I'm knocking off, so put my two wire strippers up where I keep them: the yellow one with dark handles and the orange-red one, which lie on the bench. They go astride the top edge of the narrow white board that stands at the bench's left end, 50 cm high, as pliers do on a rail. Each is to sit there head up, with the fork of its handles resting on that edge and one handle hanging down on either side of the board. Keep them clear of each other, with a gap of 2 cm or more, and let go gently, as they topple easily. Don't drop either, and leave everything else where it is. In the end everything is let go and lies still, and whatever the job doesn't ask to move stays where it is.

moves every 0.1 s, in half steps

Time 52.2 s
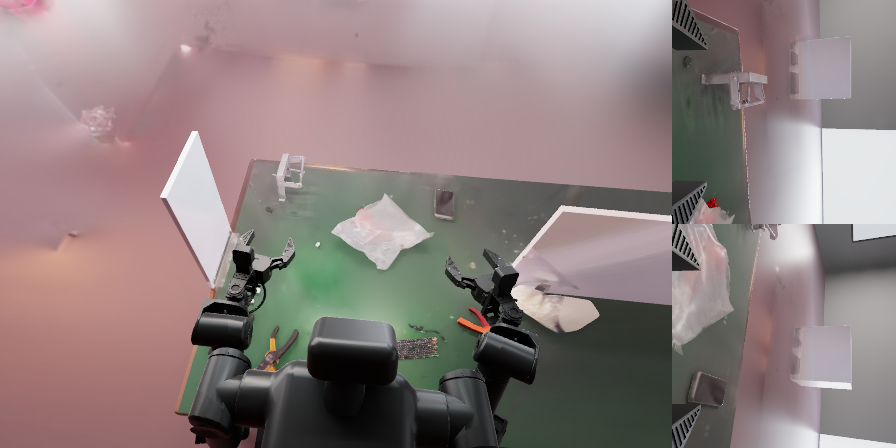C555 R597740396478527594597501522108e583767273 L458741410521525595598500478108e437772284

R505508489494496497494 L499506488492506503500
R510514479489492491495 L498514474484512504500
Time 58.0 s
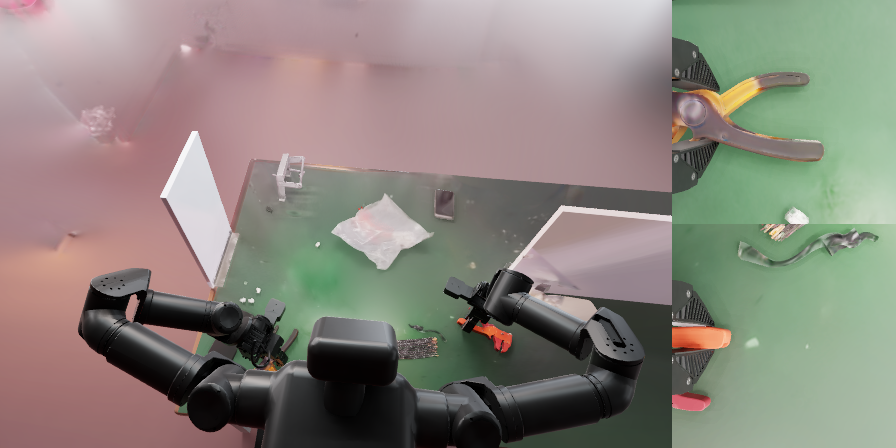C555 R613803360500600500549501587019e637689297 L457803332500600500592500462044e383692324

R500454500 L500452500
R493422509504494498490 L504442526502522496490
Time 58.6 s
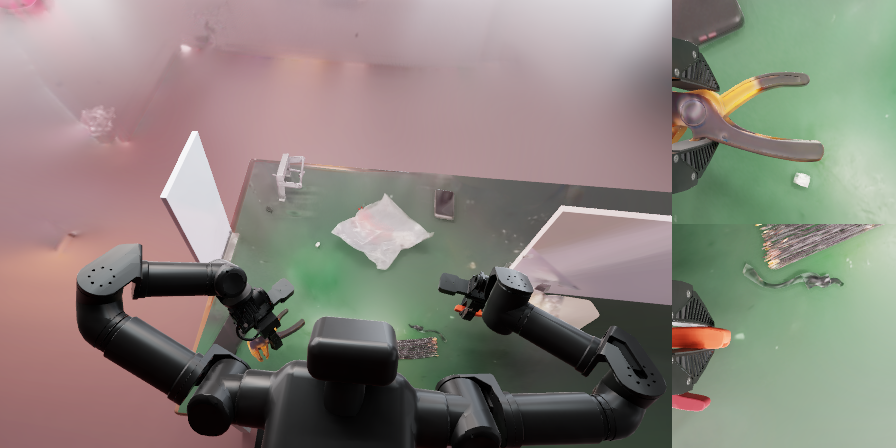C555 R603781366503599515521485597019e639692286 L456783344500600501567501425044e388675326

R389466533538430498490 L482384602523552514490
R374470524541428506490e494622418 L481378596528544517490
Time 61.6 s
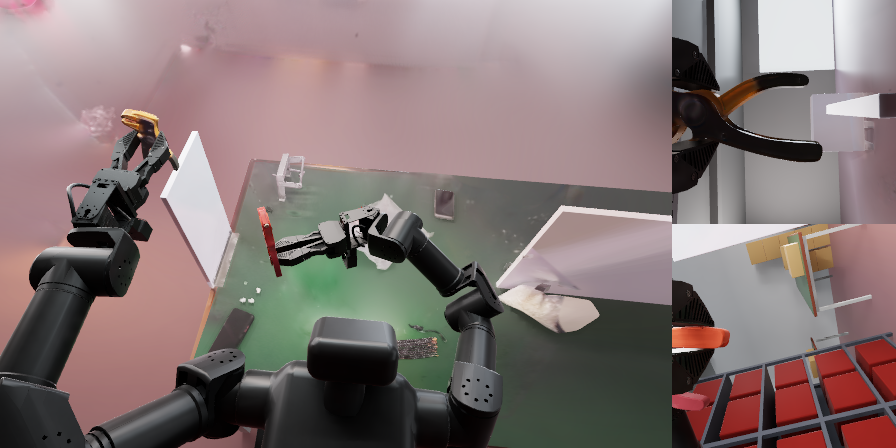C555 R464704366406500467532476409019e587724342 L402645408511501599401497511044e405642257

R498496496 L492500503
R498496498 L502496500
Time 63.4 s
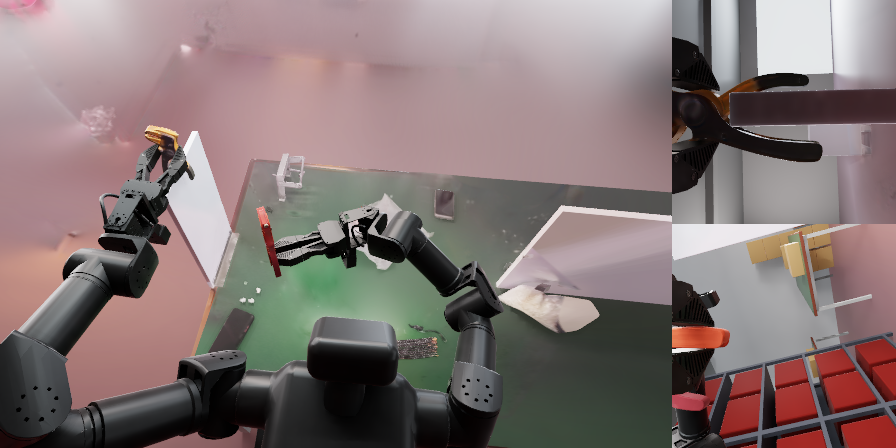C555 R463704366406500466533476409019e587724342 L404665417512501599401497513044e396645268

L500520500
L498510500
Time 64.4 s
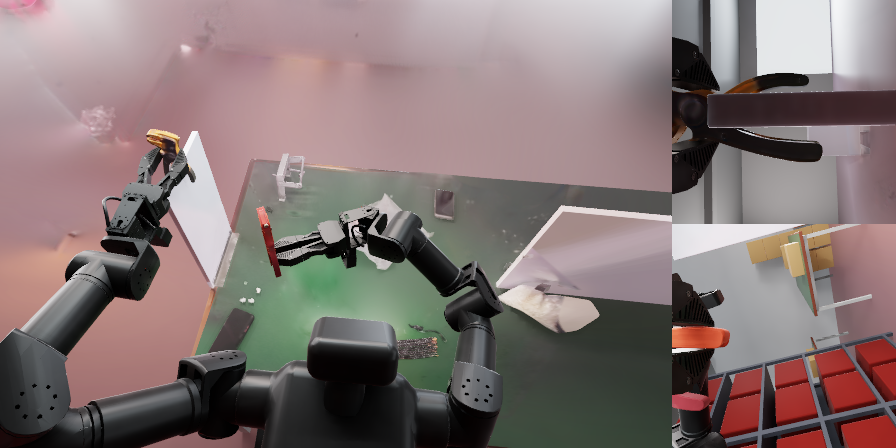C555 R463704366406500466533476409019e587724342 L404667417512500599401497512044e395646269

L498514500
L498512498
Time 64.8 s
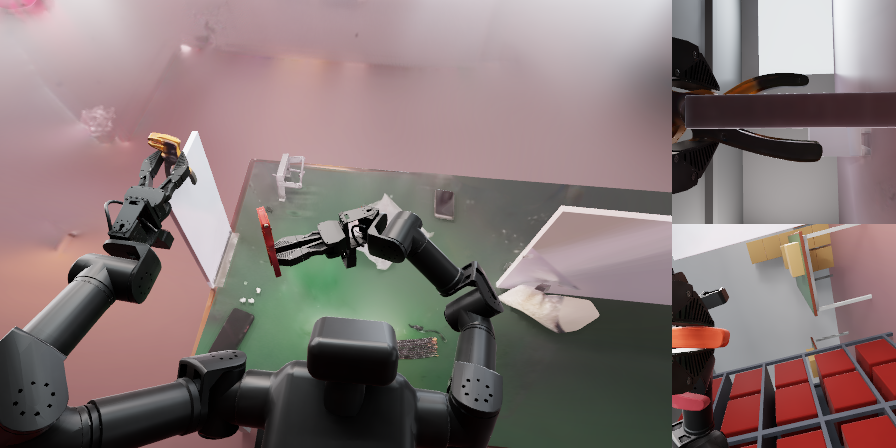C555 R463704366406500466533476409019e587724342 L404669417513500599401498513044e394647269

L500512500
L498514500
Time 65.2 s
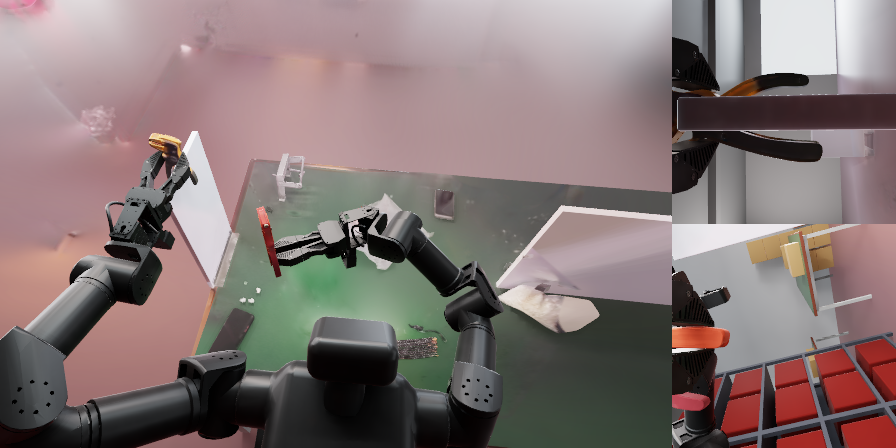C555 R463704366406500466533476409019e587724342 L405670417513498599401497513044e394647270

L500500500500500500490
hold
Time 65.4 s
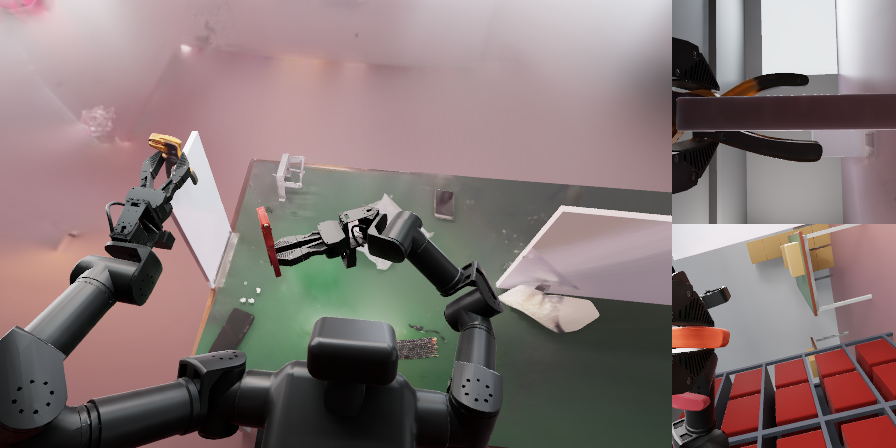C555 R463704366406500466533476409019e587724342 L405670417513498599401497513044e394647270

L500502498
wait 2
L500502498500500500537
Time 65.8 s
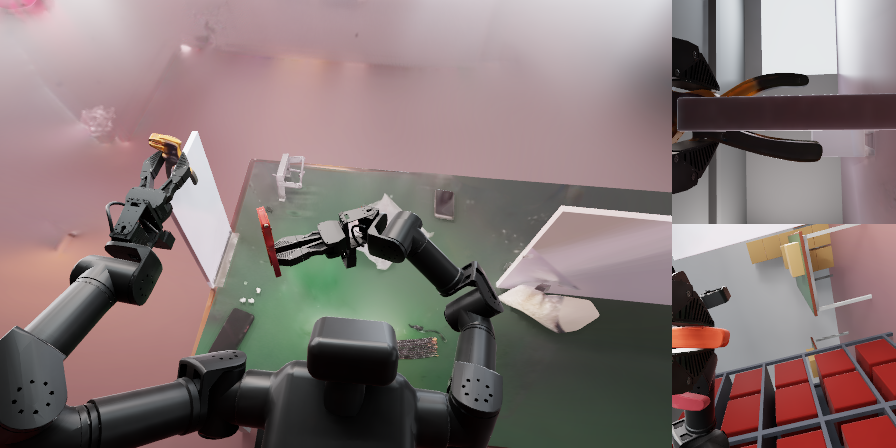C555 R463704366406500466533476409019e587724342 L405670417513498599401497513045e394647270

L500502498500500500537
L500502500500500500533
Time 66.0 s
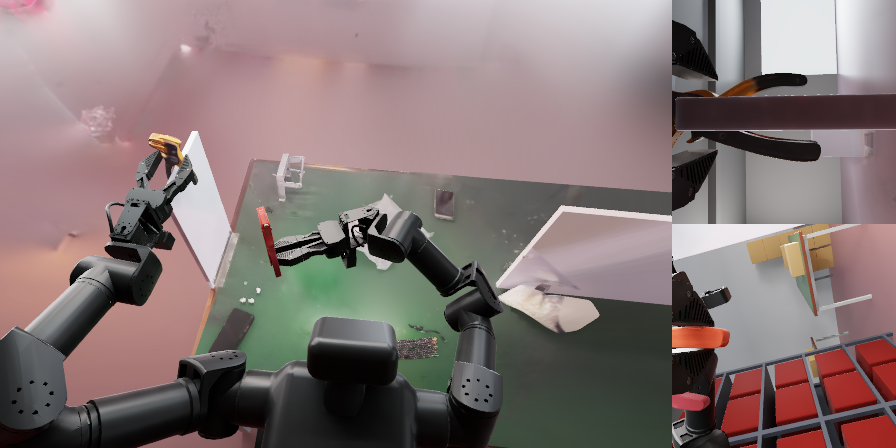C555 R463704366406500466533476409019e587724342 L405670417513498599401498513069e394647270

L500500500500500500517
L500500500500500500505
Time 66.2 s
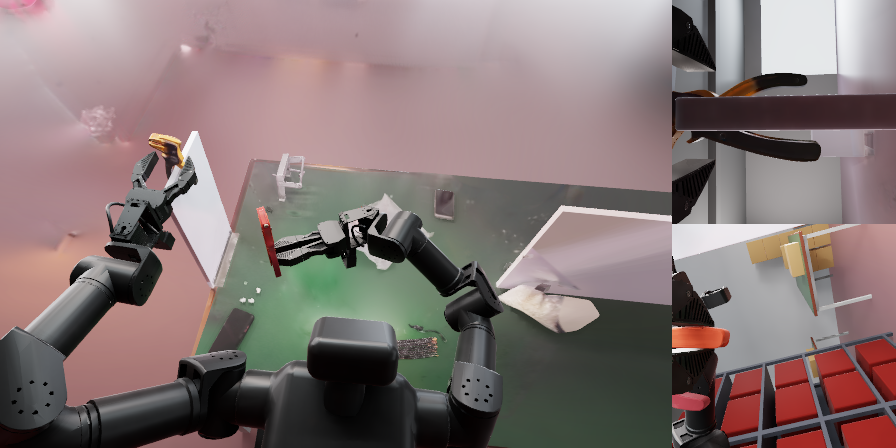C555 R463704366406500466533476409019e587724342 L405670417513498599401497513080e394647270

hold
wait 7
L498498480
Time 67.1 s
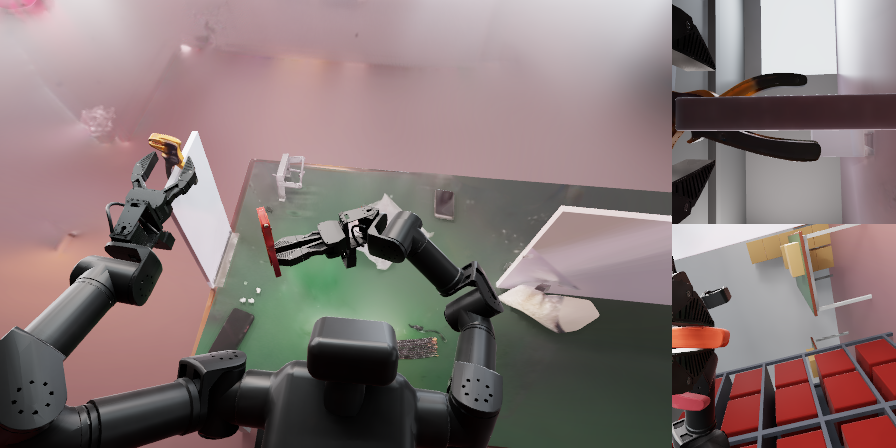C555 R463704366406500466533476409019e587724342 L404670416513498599401497513080e394647269

L496496458
L493498422500502502500
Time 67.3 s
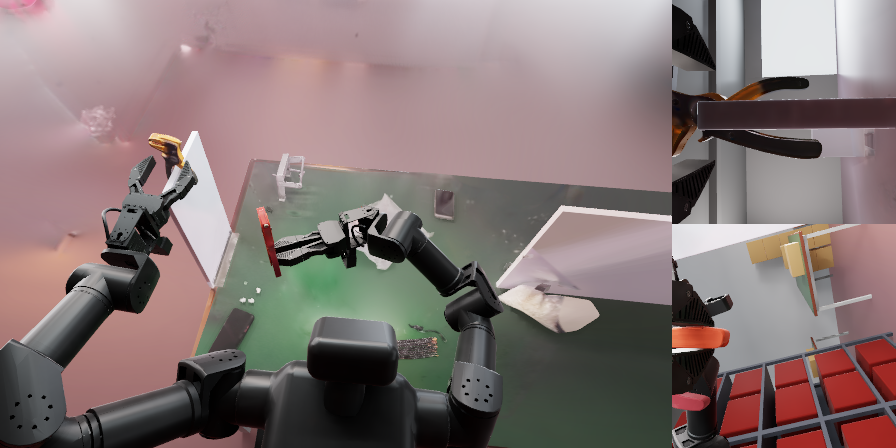C555 R463704366406500466533476409019e587724342 L404670411513498599401497513080e396648263

L492502394498504500500
L519508388496514496500
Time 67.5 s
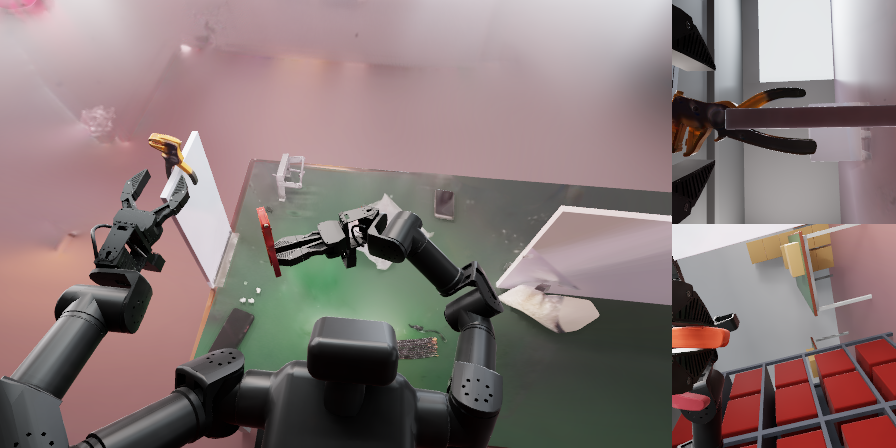C555 R463704366406500466533476409019e587724342 L405670399517500599402497517080e401649252

L550514391493528495500
L580522410489542491500
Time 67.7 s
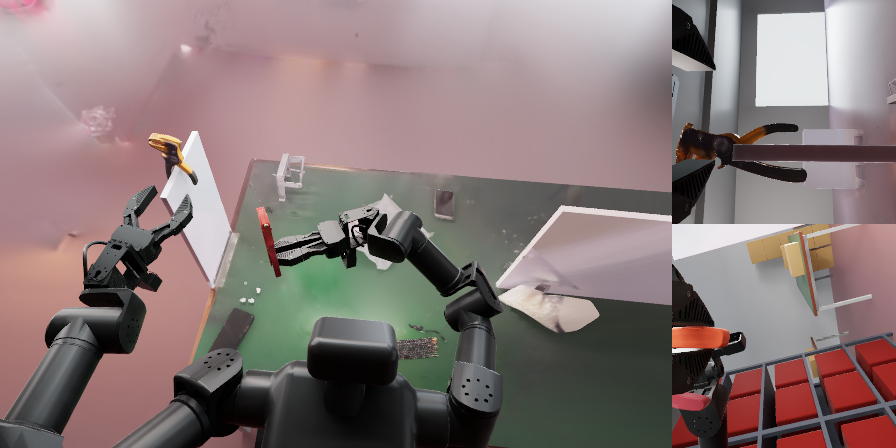C555 R463704366406500466533476409019e587724342 L412672389530503595405500530080e405652243

L595522427487548487500
L607526440484554483500
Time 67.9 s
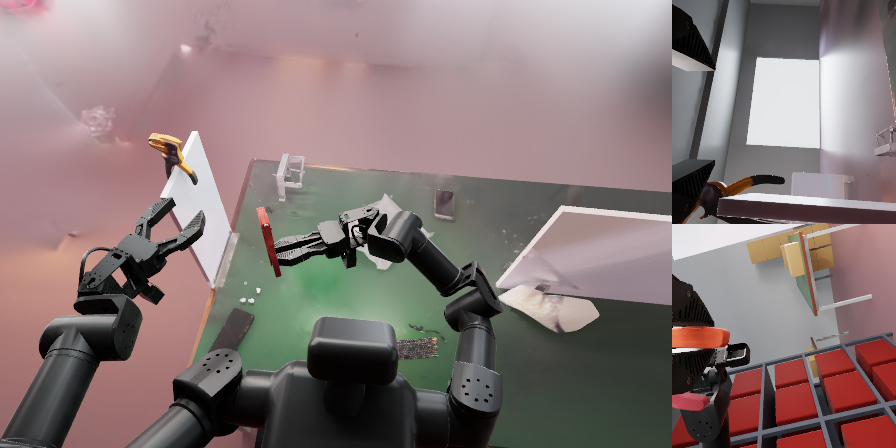C555 R463704366406500466533476409019e587724342 L424675381549506587413507548080e406655240

L610528447482560482500
L608528450484566479500
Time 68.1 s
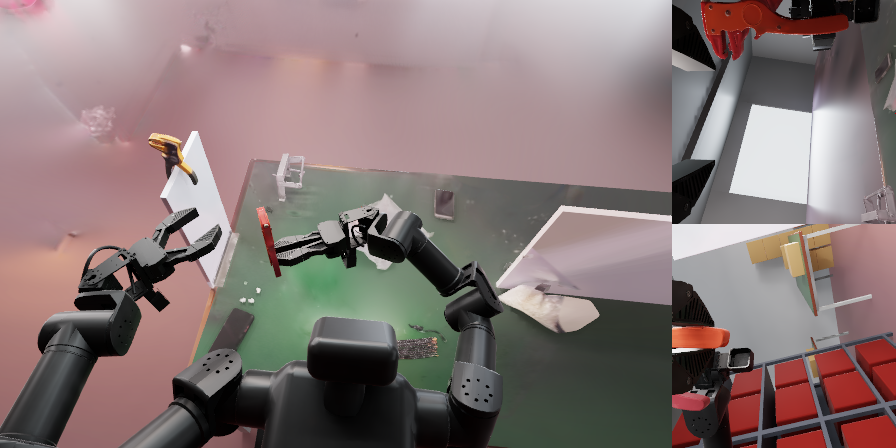C555 R463704366406500466533476409019e587724342 L436678375569507572428517567080e402656243

L606532448484568477500
L585532448491558485500
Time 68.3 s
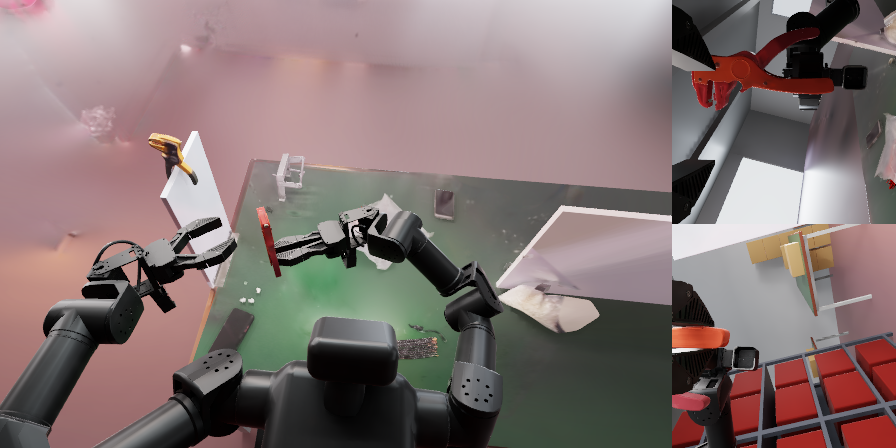C555 R463704366406500466533476409019e587724342 L447681369585504553448525581080e396658249

L567528447497548490500
L543514468499532494500
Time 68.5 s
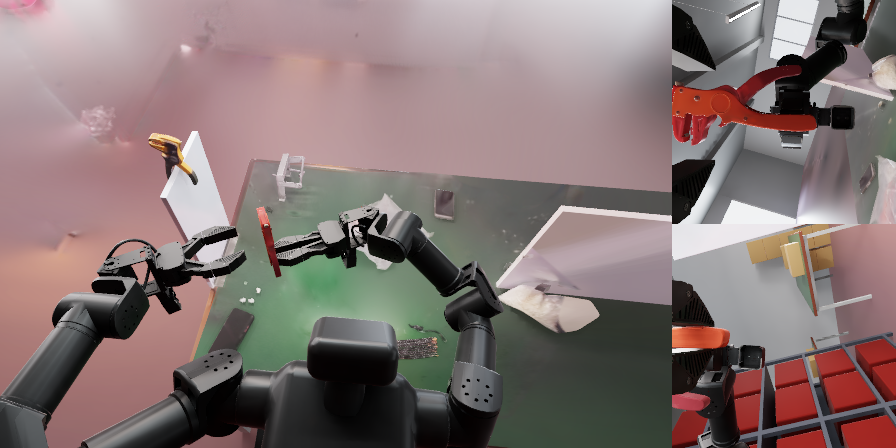C555 R463704366406500466533476409019e587724342 L453684364592502539462527588080e391660253

L527506491502518496500
L512500499502508498500
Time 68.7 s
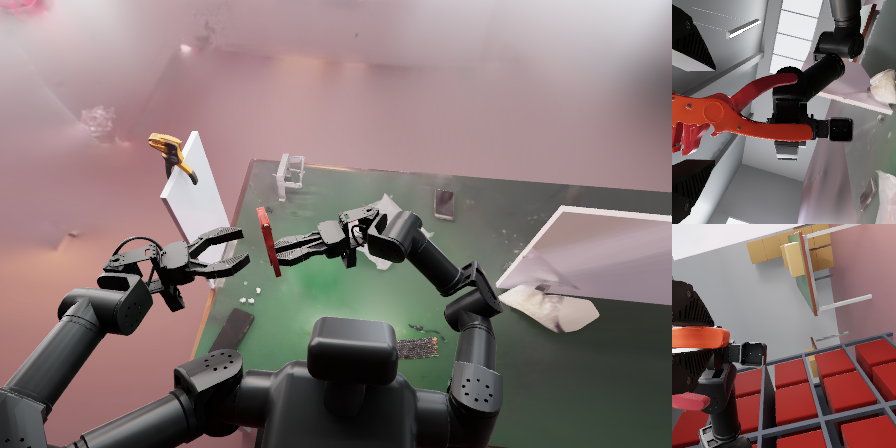C555 R463704366406500466533476409019e587724342 L455684363594500534467527590080e389661255

hold
hold
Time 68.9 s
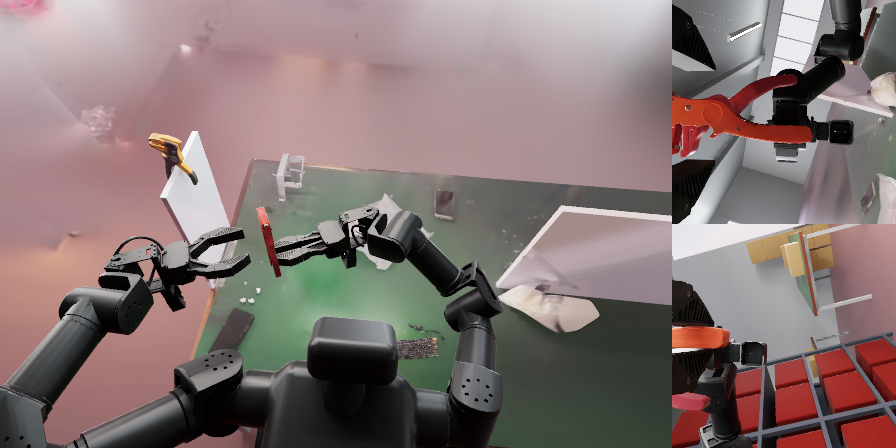C555 R463704366406500466533476409019e587724342 L456684363594500534467527591080e389661256

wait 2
L513498507
L527496511502500502500
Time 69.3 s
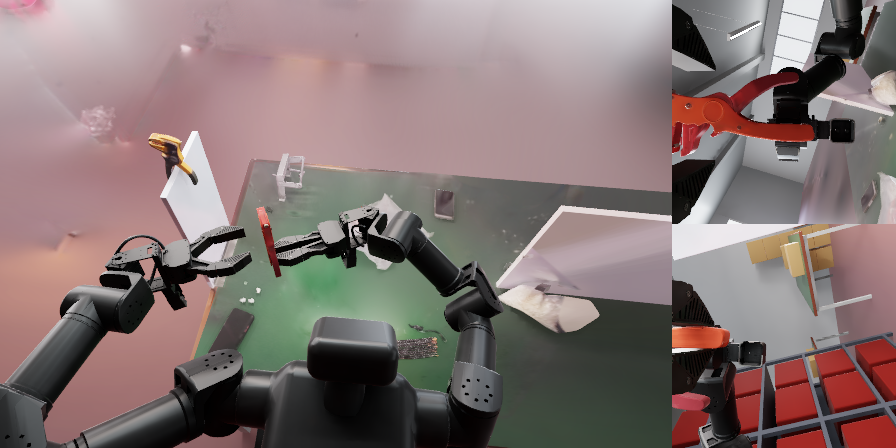C555 R463704366406500466533476409019e587724342 L457684364594500534467526591080e389661257

L546498514
L556498517
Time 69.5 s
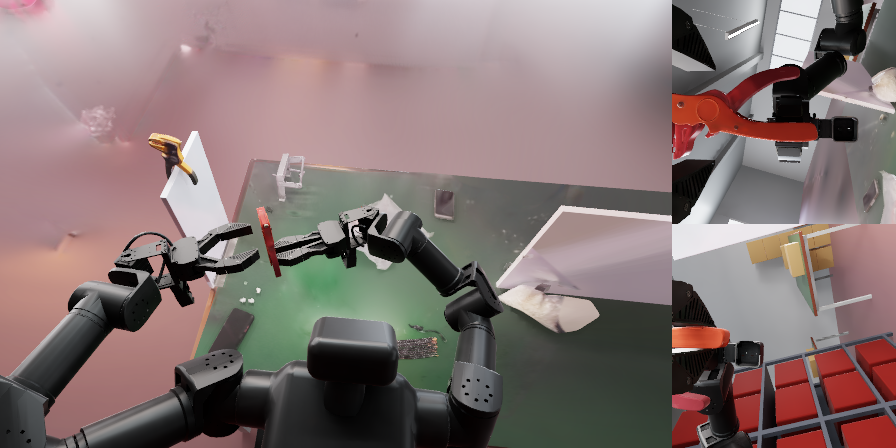C555 R463704366406500466533476409019e587724342 L462683366594501535466525591080e388661259

L549500513
L539500508
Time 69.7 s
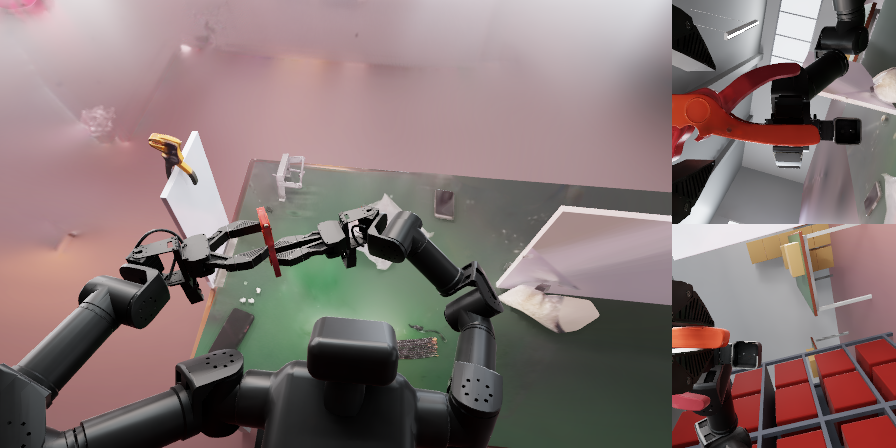C555 R463704366406500466533476409019e587724342 L466683368594501534467525591080e386661262

L525500506
L514502503
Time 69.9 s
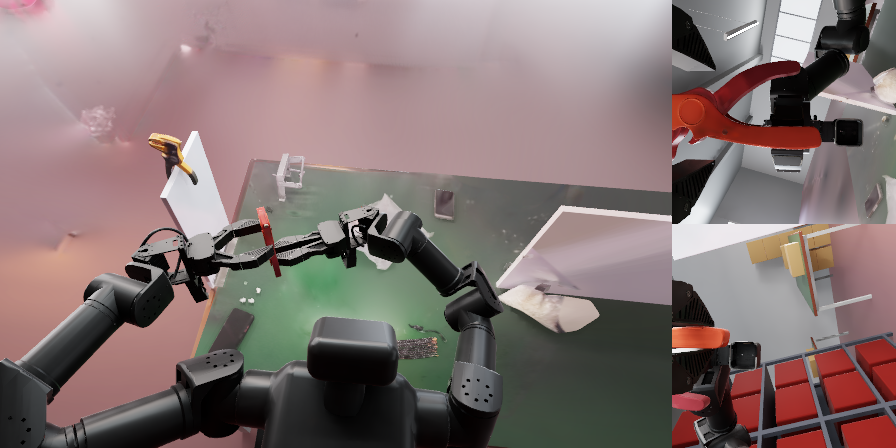C555 R463704366406500466533476409019e587724342 L468683368594501534467525591080e386661263

L506502501502500500460
L504500500502500500460
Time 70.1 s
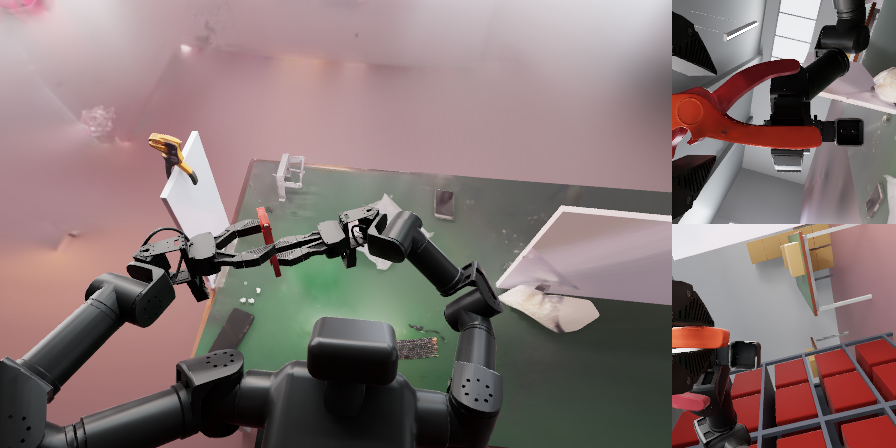C555 R463704366406500466533476409019e587724342 L469683368594501534467525591064e386661264

L502502500500500500460
L502500500500500500460
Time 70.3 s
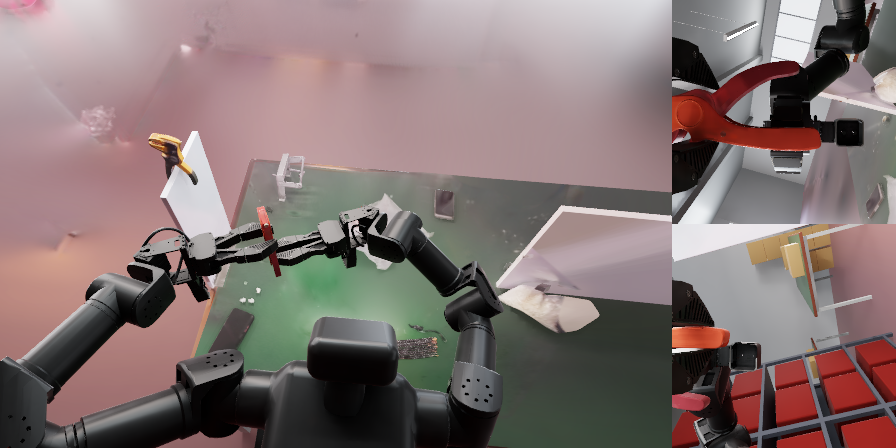C555 R463704366406500467532476408019e587724342 L469683368594501534467525591045e386661264

L500500500500500500460
L500500500500500500460
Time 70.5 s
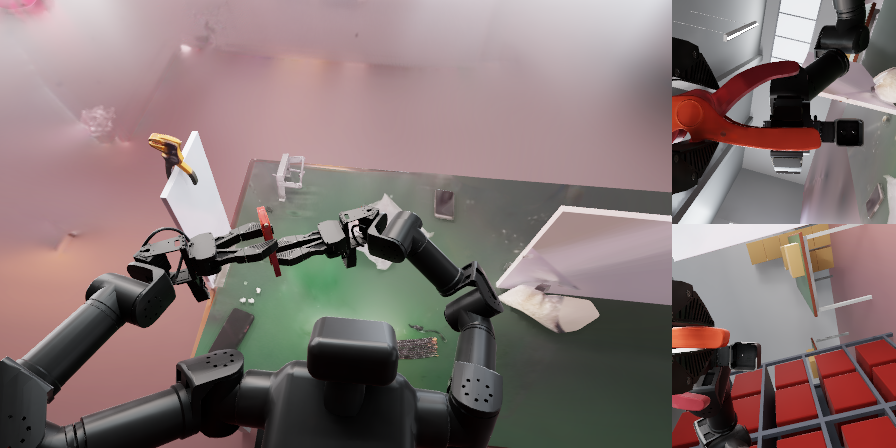C555 R463704366406500467532476408019e587724342 L469683368594501534467525591045e386661264

L500500500500500500460
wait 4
R500500498502500500526
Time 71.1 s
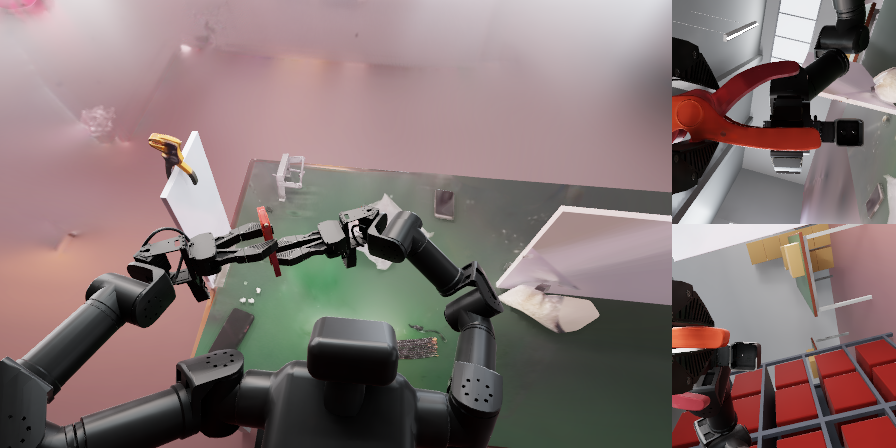C555 R463704366406500466533476408020e587724342 L469683368594501534467525591045e386661264

R500500498502500500526
R502500500500500500523
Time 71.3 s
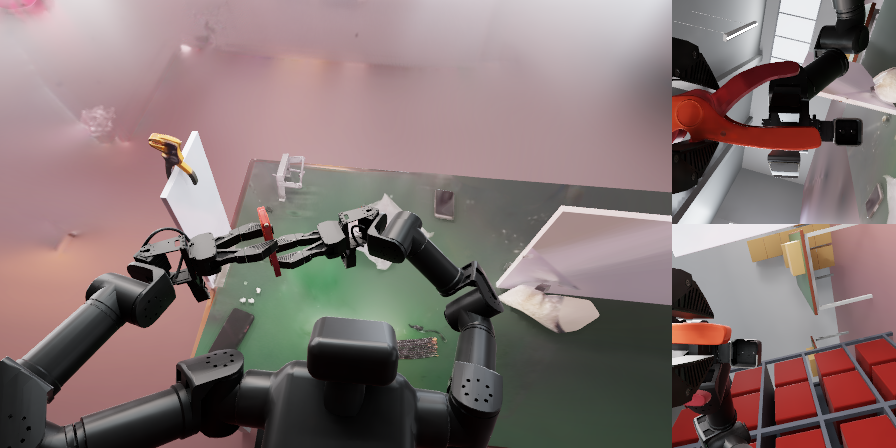C555 R463703365406500466533477409038e587724342 L469684368594501534467525591044e386661264

R503504506498502498510
R500504504
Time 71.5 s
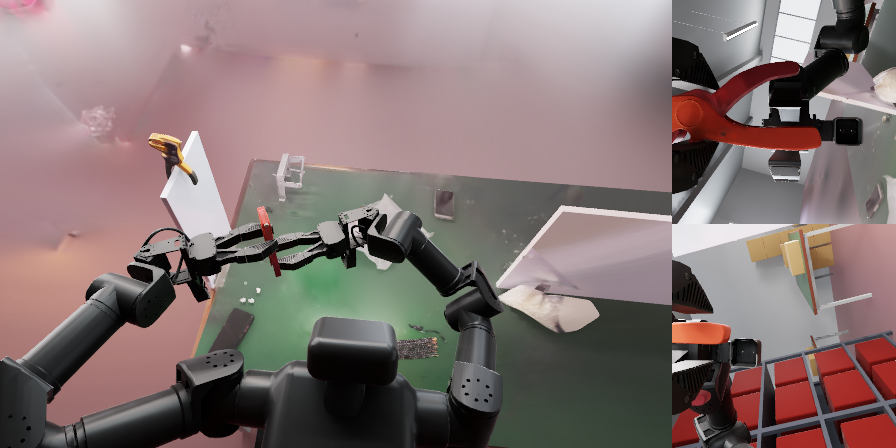C555 R463703365406500466533476409044e587724342 L469684368594501534467525591044e386661264

R500502504
hold
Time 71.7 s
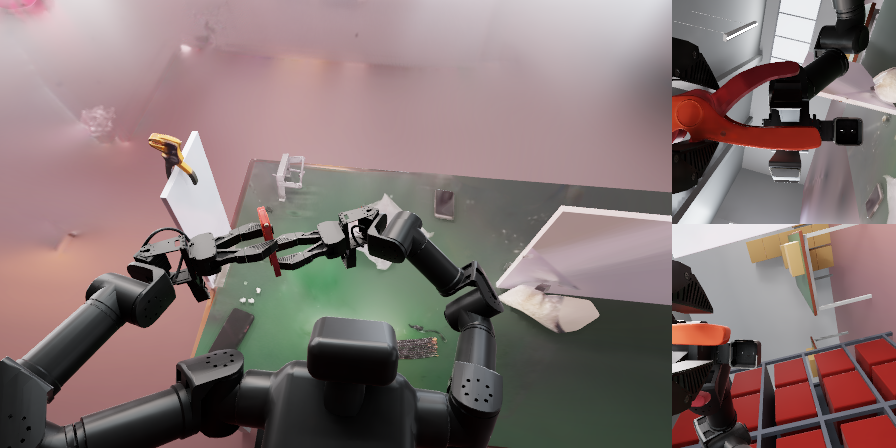C555 R463703365406501466533476409044e587724342 L469684368594501534467525591044e386661263

hold
R509502505 L479498492500498502490
R515502509 L456498486502498504490
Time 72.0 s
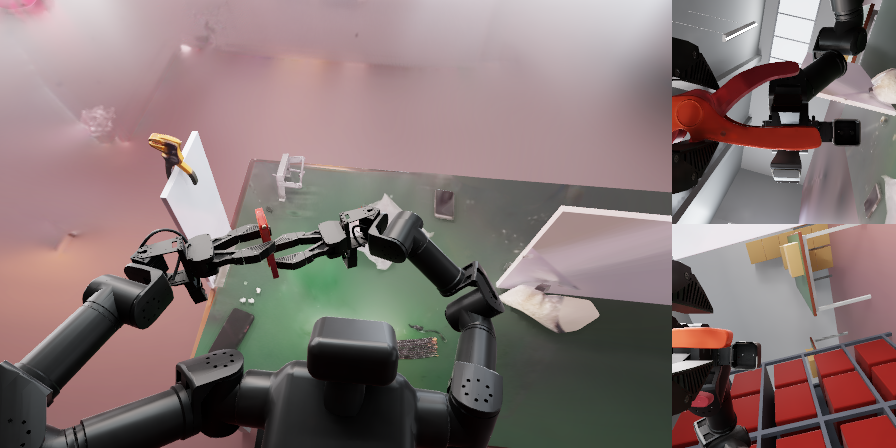C555 R464704366406501466533476409044e587724342 L466684367594501534467524591044e387660260

R529500513 L420478500507468511490
R540498516 L393458514510440519490
